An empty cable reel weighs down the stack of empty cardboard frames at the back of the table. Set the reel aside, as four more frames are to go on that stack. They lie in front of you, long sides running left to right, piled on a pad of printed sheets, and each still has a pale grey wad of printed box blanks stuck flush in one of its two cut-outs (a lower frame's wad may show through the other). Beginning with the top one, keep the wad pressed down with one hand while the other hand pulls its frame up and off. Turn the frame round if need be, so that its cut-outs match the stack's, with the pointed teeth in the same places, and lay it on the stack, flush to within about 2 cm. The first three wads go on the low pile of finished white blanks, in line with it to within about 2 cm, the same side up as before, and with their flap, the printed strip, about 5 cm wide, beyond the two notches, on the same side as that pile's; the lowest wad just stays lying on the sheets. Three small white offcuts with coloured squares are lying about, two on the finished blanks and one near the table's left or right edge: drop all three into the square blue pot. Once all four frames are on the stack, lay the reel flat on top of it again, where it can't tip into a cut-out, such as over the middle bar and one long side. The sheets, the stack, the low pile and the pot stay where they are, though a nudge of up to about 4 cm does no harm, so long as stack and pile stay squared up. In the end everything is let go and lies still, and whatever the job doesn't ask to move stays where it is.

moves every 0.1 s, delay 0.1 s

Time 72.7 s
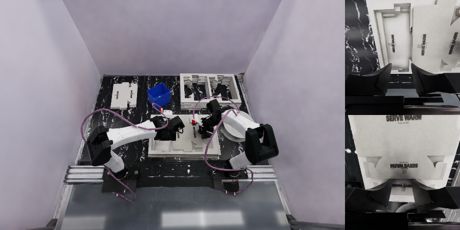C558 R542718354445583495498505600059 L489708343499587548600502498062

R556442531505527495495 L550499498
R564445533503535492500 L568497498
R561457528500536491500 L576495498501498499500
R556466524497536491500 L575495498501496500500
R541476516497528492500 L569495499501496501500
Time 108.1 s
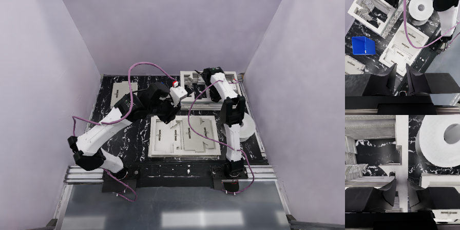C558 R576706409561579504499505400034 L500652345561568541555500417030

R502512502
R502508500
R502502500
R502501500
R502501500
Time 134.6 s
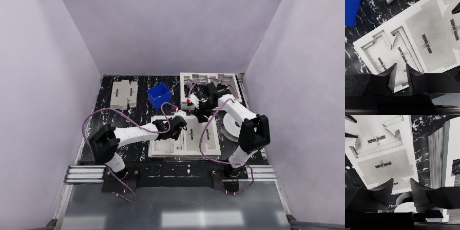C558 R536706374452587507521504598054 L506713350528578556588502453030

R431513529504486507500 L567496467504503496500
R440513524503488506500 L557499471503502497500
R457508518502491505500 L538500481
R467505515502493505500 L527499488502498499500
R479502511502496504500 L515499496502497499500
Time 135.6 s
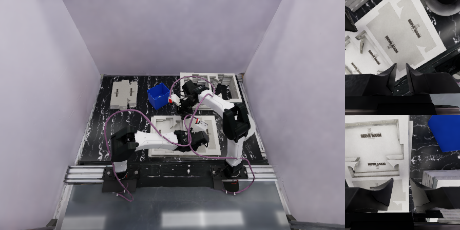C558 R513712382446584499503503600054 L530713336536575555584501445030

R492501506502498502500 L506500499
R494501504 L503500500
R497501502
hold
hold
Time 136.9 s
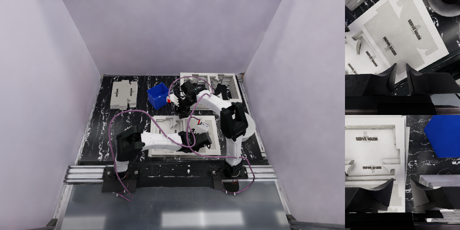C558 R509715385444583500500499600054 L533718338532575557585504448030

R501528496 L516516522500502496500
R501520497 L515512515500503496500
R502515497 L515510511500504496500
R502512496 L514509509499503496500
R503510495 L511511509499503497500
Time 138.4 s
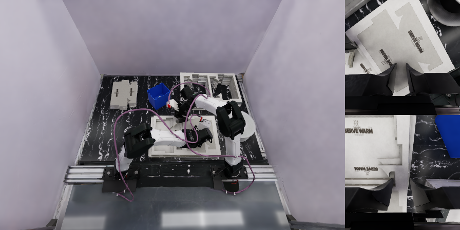C558 R509725384444583498498501600054 L538724346535573558585502447030

L499509500
L498509500
L498509500
L498509500
L497508499
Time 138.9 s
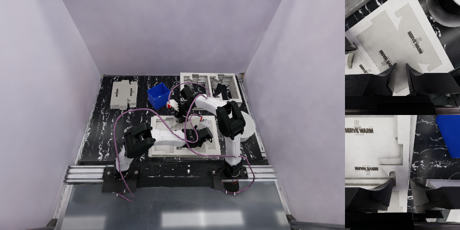C558 R510725383444583498498502600054 L539724346536573558585501447030

L497508499
R499498501 L497508499
R499498501501500500460 L497508499
R499498501501500500460 L497508499
R499498501501501500460 L497508499
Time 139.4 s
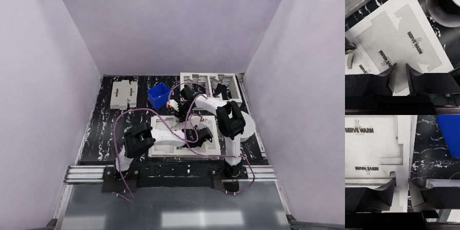C558 R510725383445583498498502600039 L539724347536573558585501447030

R500498501500501500467 L496509499
R500498501500501500467 L496509499
R500498501500501500467 L496509499
R500494500 L496509499
R500489500 L496509498
R500483501500501501490 L496509498
R500476501499501502490 L496509498
R499470502499501505490 L496509498
R498465501498501507490 L495509498498501502500
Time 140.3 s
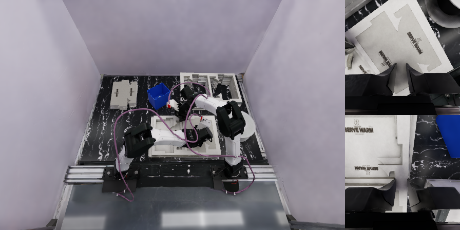C558 R510725383445583497497501600034 L539724347537573558585500447030

R498465500498501509490 L494509497498501503500
R497463500498501511490 L493509497498501504500
R495464498499501510490 L492510496498501504500
R494465498499500508490 L492509496498501504500
R494469498499500503490 L492508496498501504500
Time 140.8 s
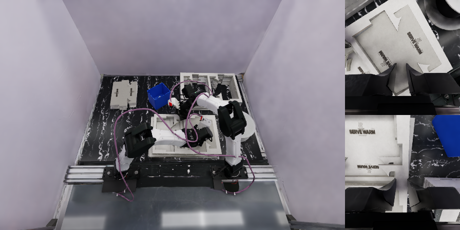C558 R511722384442582497498502600034 L540724348538572559585499447030

R494472498499501499490 L492507496498500504500
R494476498499501495490 L492507496498500505500
R497484497498501491490 L492507496498500505500
R498492496498501490490 L492507496498501505500
R502502495496502489490 L492507496498501505500
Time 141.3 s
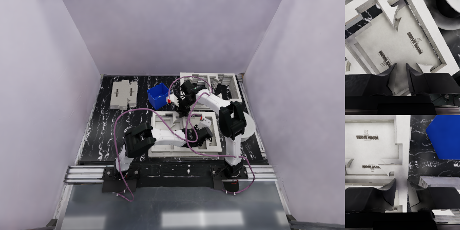C558 R509714386444583498496500600034 L540724348538572559585499447030

R506509494495503490490 L492507496498501505500
R507508495495503492490 L492507496498500505500
R505503496497503495490 L492507496498500505500
R502499498498503497490 L492507496498501505500
R501498499498503498490 L492507496498500505500
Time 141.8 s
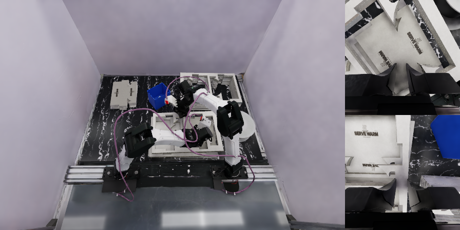C558 R509716384450587496496503600034 L540724348538572559585499447030

R500498499498502498490 L492507496498500505500
L492507496498500505500
R500502498 L492507496498501505500
R501504497 L492507496498500505500
R501503498 L492506496498500505500
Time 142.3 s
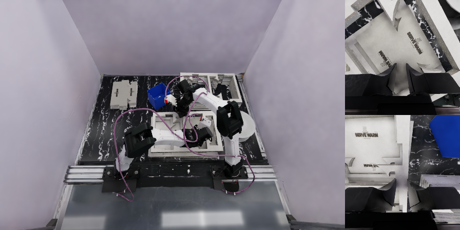C558 R509715384452587496498504600034 L540724348538572559585499447030

L492506496498501505500
L492507496498500505500
L492506496498500505500
L492492493499500503500
L491476490500500501500
L487452482500500500500
L485428475501499497500
L476409475502502496500
L478392478504504491500
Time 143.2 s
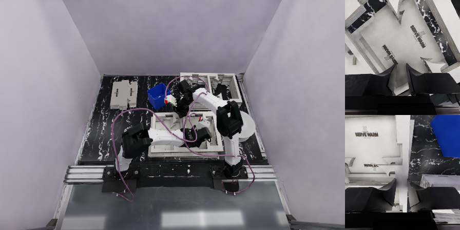C558 R509715384452588495498504600034 L535721344533576556584503446030

R501494500500500501490 L468392493504509490500
R501488500499500502490 L457400503503514492500
R507468503499505504490 L446415509502520496500
R513448505499510505490 L438429513502522500500
R521431511501519507490 L437441509501525503500
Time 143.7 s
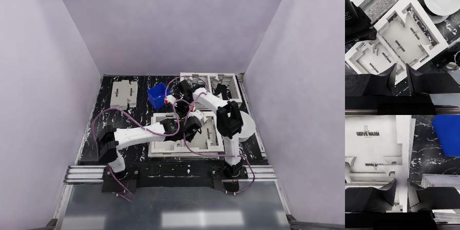C558 R510714384453588494499506600034 L520692343544574551577498436030

R529419515503527509490 L440449503500527505500
R532426513504534510490 L453460498499525504500
R531436512505537510490 L467463495500521502500
R527455511505540509490 L485464493502516498500
R526473512504541507490 L496465493504511495500
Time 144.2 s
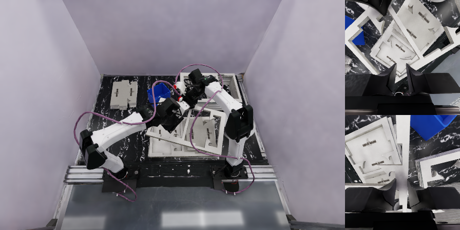C558 R520695388448585511530506595034 L500684347545582535562500421030

R525482518505542506490 L501466496506507493500
R525481524508543507490 L502466499507503492500
R525478527510544507490 L503466501507502491500
R525474528512545508490 L503465502507501491500
R524473529512545508490 L503467502507501491500
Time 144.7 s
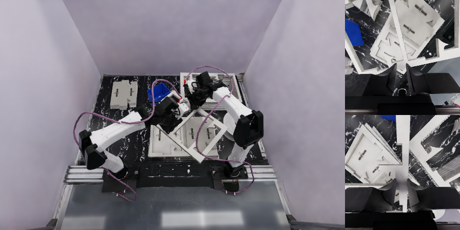C558 R531695388459586531570508571034 L499682345546583531556500417030

R524474530512545508490 L502476501505500493500
R525475530512545509490 L501490501502500497500
R526475530512545509490 L502501501
R527474530513545508490 L503505502
R527472530514545508490 L503505502
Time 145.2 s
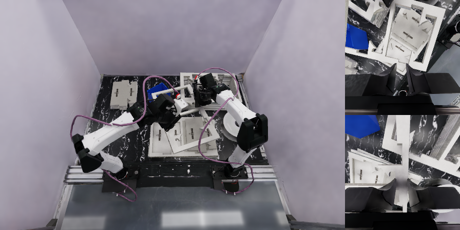C558 R540695392479586547595507530034 L499674345553577535555500417030

R526471530515545508490 L503505502
R527472530515545508490 L502504501
R528472529514545507490 L501501501
R529473529513546507490 L501499500
R529473529512546506490
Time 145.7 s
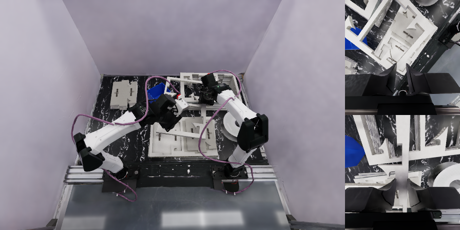C558 R548695395502584554598508483034 L499675345552578535555500417030

R529475532512546506490
R530478531512546506490
R531480528511546505490
R532481527511547504490
R532480527512547504490
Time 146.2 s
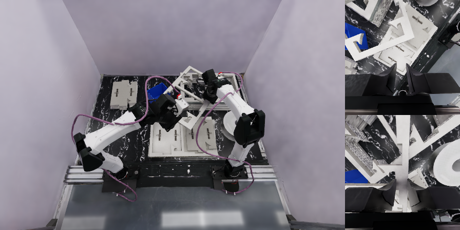C558 R557693399525585547579510439034 L499675345552578535555500417030

R533482526512547503490
R535483524512546502490
R536484523511546501490
R536485522511546501490
R536490521510544500490
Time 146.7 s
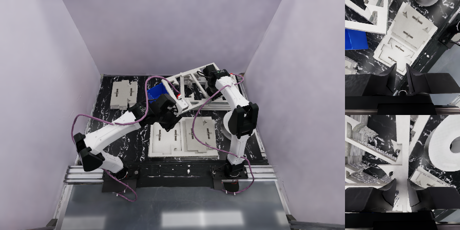C558 R565694404541586529540512409034 L499675345552578535555500417030

R536495518508542498490
R532505514505531496490
R527513511502521494490
R522511508502512493490
R517504510503506493490
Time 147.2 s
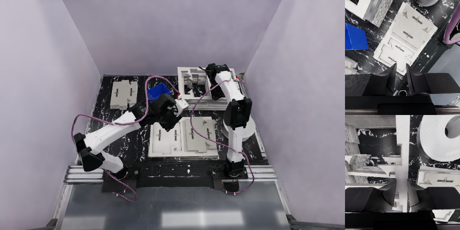C558 R572700406547588509503509400034 L499675345552578535555500417030

R515496513506504494490
R515491514508503494490
R514488515509503494490
R514487515509503494490
R515487515509502494490
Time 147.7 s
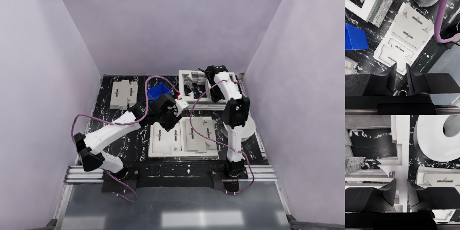C558 R572703406548588504500505400034 L499675345552578535555500417030

R514487514509502494490
R514488514509502495490
R512488512508502495490
R507489511507501497490
R503491508505500498490
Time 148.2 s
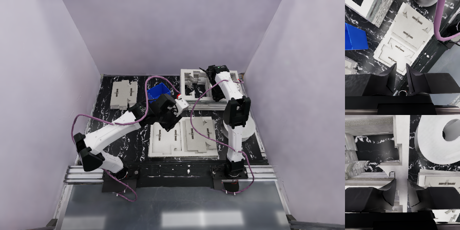C558 R576702407551586506498508400034 L499675345552578535555500417030

R500494504503499499490
R499497501
R498498499
R498499498
R498499498
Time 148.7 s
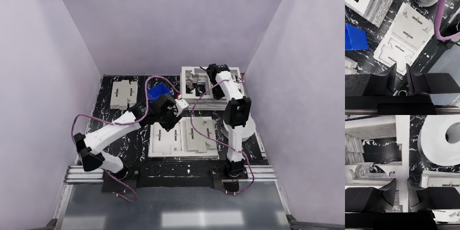C558 R577700409553584509498512401034 L499675345552578535555500417030

R498499498
R498499498
R498499498
R498499498
R499499498
R499499498
R499499498
R499499498
R500499498
R500499498
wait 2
R500502499
hold
R499507499497500501490
R497511500494500501490
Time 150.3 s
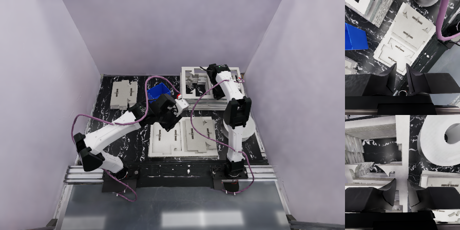C558 R577700409553584509499512401034 L499675345552578535555500417030

R497517500492500501490
R496523501491500501490
R497530500490500501490
R497532499490500501490
R497526499492500501490
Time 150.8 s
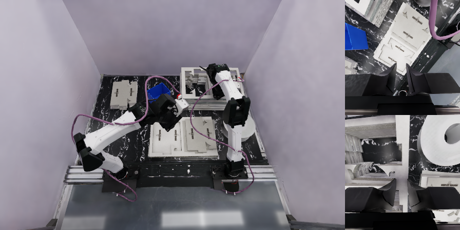C558 R576701409553584507499509400034 L499675345552578535555500417030

R497520499494500501490
R497517499494500501490
R498518499494500501490
R498517500494500501490
R497517500495500501490
R497516500495500501490
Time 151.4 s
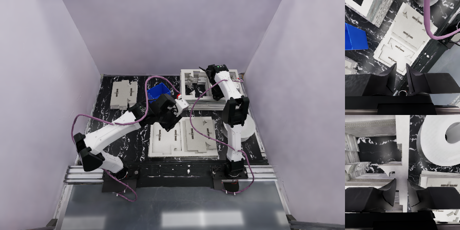C558 R576703409553585505499507400034 L499675345552578535555500417030

R498511499497500501490
R499504499
hold
hold
R501501499499500499521
R501501499499500499521
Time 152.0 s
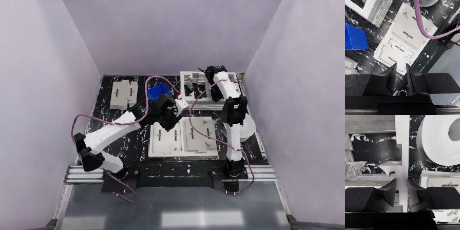C558 R575707409552585503499504400034 L499675345552578535555500417030

R501500499499500499520
R501502498
R501502498
R502502498
R502502498
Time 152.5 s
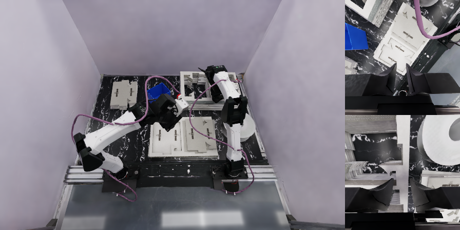C558 R575706410552586504499505400053 L499675345552578535555500417030

R502497497500500499500
R501491496501500499500
R501479496505500499500
R502467496509500499500
R503455494512496500507
R502445491515491500507
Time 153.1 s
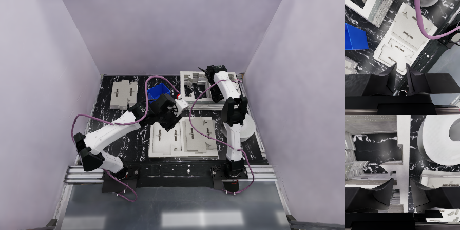C558 R575705410552585505499506400054 L499675345552578535555500417030

R500455484512475501505
R498470479508460501500
R495487477504448501500
R490493483504442502500
R486496488504438503500
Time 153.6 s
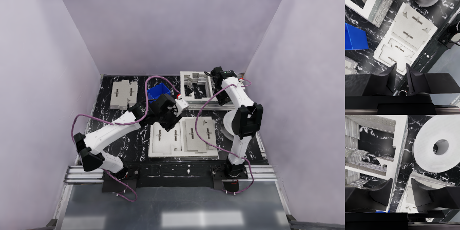C558 R577695397546586523530509405060 L499675345552578535555500417030

R487496488504437503500
R489496487504436502500
R488496485504435502500
R487497484505434501500
R486499482505434501500
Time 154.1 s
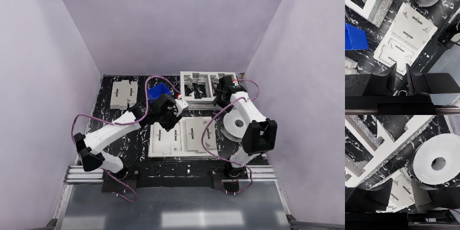C558 R574698386520589542583507445060 L499675345552578535555500417030

R486501481506433501500
R486502480506433501500
R486504480507433502500
R485506479507433502500
R485509477507433502500
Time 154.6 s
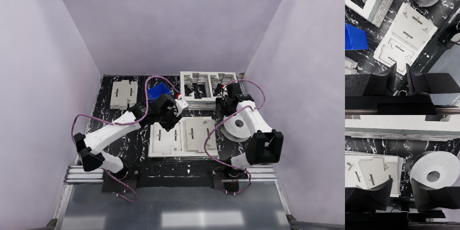C558 R573701376489590542599506512060 L499675345552578535555500417030

R485511474506433502500
R486513472506433502500
R486515471507433503500
R487517470507434504500
R487518469506436505500
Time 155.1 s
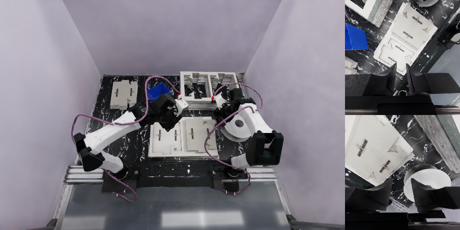C558 R571707366467591525566504575060 L499675345552578535555500417030

R487517472505443506500
R487516475504449507500
R488513480503462507500
R488509484502471508500
R489505489501482508500
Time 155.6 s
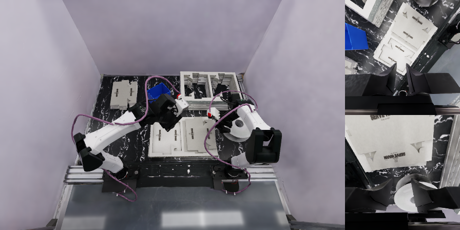C558 R570712359459591504512501599060 L499675345552578535555500417030

R489503492500489508500
R489502493500494508500
R489501494500496508500
R489501494499497508500
R489501494499498508500
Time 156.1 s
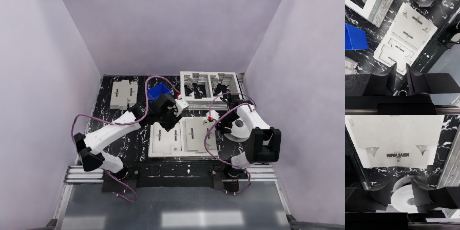C558 R570713358459591501501500600060 L499675345552578535555500417030

R490501495499499507500
R492500496499500506500
R495499498500500504500
R498498500
hold
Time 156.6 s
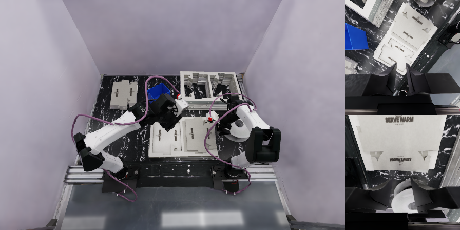C558 R567713356453588499499501600060 L499675345552578535555500417030

hold
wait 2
R501507499
R502515498500499499500
R502522499
R503524503503498499500
